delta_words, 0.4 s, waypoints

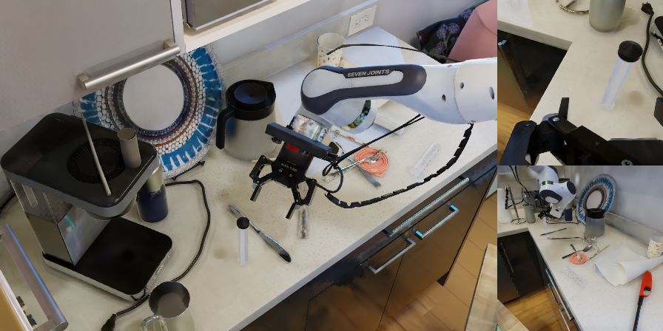R 49 966 785, -44 61 -66, -85 -3 53, 87. Camera 1100, 0 72 69, 100 0 0

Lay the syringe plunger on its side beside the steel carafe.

R left 21 near 5 tipnear 3 cw 4 tipright 1
